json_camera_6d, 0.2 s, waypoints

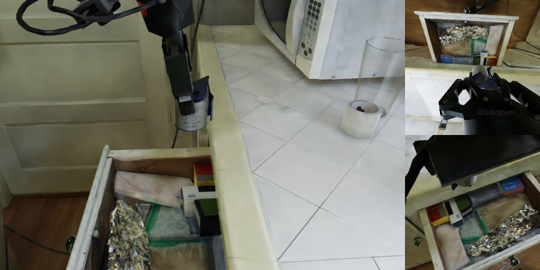R -25 -54 490, 15 82 55, -9 -54 83, 64. Camera 319, 0 -83 -55
{"arm": {"position": [-0.025, -0.054, 0.490], "rotation": [-0.985, 0.172, 0.009, -0.088, -0.545, 0.834], "gripper": 0.064}}

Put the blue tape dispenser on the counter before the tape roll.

{"arm": {"position": [0.020, -0.054, 0.500], "rotation": [-0.992, 0.090, 0.084, 0.021, -0.547, 0.837], "gripper": 0.024}}
